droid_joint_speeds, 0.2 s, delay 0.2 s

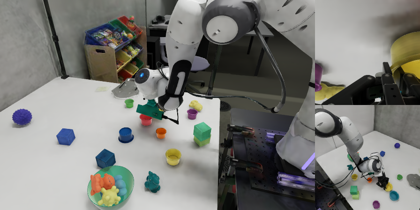R joints 7 58 -28 -106 -28 154 121, 536 -300 44, -15 -55 -82, 97 -26 0, 11. Camera 349 561 659, 21 -81 -55, -97 -25 0

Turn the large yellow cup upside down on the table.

[-0.73, -1.04, 0.52, -0.63, 0.39, 0.07, -0.96, 1.00]
